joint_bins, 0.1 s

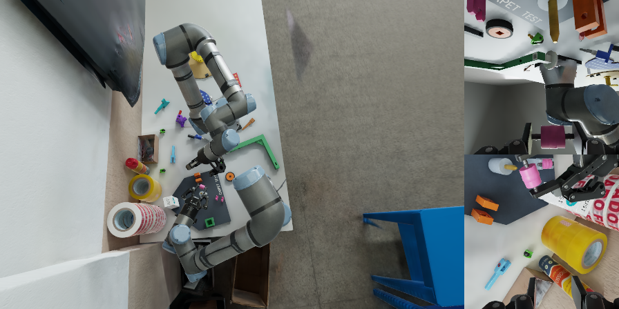R joints 4 -56 -125 -100 52 -8, 286 -72 289, 63 -11 -77, 76 30 58, 39. L joints -87 -103 -110 -124 53 -13, 286 30 198, -70 -64 -32, 67 -74 3, 44. Camera 219 244 1429, -11 -24 -96, -91 42 0

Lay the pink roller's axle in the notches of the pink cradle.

129 125 128 130 126 127 116 128 126 130 126 127 127 10
